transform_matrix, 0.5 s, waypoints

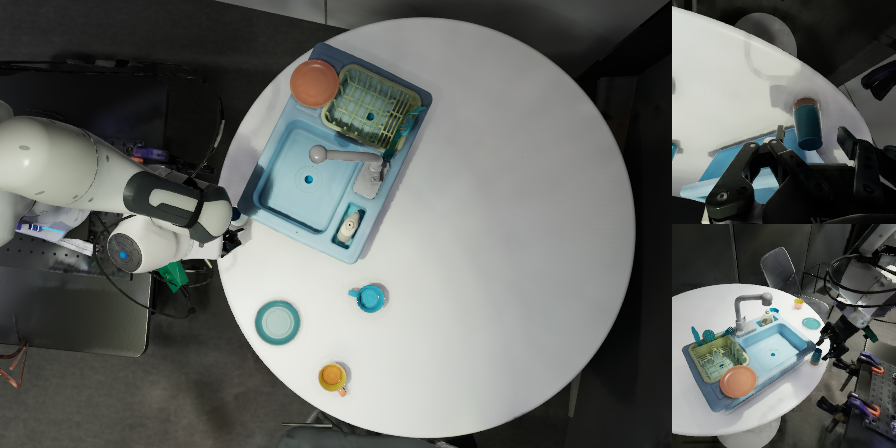R 363 -23 62, 34 27 -90, -64 77 -1, 65. Camera 591 -130 1516, 0 7 -100, 100 7 0
matrix: -0.693 -0.635 0.341 0.363 -0.574 0.772 0.272 -0.023 -0.436 -0.007 -0.900 0.062; gripper: 0.065

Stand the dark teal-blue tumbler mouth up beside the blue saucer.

matrix: -0.692 -0.638 0.338 0.367 -0.574 0.770 0.277 -0.022 -0.437 -0.002 -0.899 0.056
